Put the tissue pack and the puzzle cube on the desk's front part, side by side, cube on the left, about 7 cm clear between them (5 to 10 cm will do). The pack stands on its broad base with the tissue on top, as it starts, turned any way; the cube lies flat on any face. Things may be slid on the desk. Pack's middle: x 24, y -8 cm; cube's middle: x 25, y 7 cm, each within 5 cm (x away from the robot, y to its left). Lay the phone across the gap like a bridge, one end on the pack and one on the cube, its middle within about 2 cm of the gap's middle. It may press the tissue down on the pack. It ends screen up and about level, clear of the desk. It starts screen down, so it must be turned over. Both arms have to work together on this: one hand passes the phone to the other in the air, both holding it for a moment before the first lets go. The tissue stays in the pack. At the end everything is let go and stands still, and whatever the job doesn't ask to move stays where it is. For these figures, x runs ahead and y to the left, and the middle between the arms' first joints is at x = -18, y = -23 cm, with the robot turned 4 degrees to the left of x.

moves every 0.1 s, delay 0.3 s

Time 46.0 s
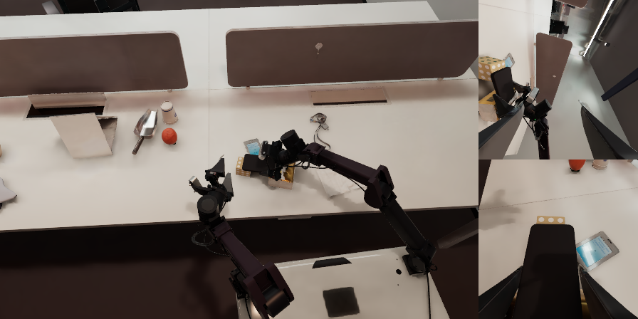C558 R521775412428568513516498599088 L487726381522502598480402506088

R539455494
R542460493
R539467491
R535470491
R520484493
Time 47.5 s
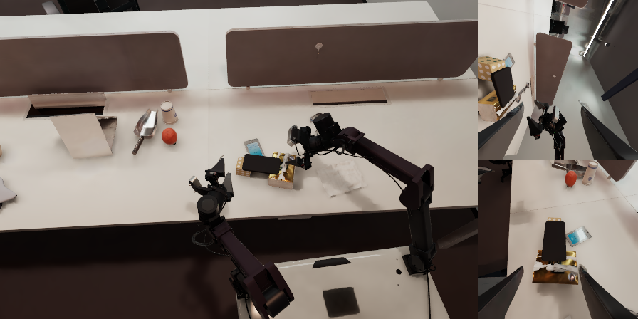C558 R544747408427567513516498599088 L487726381522502598480402506088

hold
hold
hold
hold
hold
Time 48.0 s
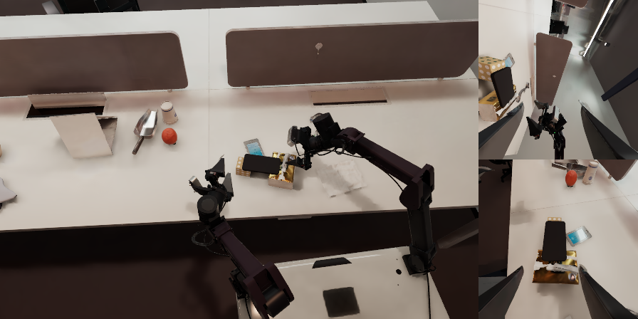C558 R544747408427568512516499599088 L487726381522502598480402506088

hold
hold
hold
hold
hold
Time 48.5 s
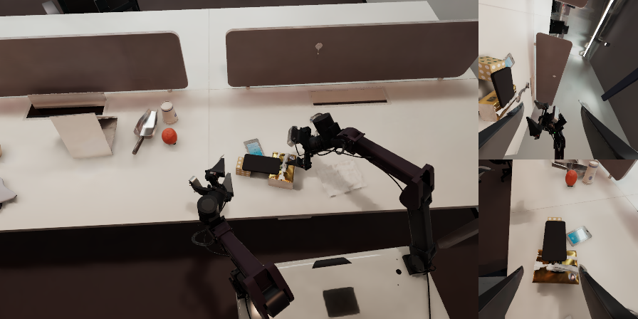C558 R544747408427568512516499599088 L487726381522502598480402506088

done
